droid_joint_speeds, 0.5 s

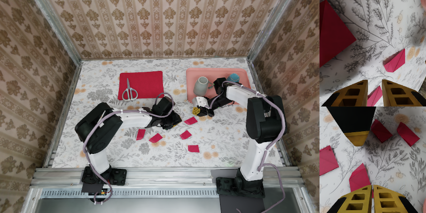R joints 10 117 77 -49 -49 -94, 335 -108 56, -15 73 -66, 97 25 5, 0. L joints -46 105 54 -3 14 -73, 285 -20 32, 25 -57 -78, 34 -70 63, 14. Camera -93 20 851, 49 6 -87, 8 -100 -2

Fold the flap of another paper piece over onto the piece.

[0.00, 0.02, -0.01, 0.03, 0.00, 0.00, 1.00, 0.00, 0.05, 0.03, 0.01, -0.01, 0.01, 0.84]
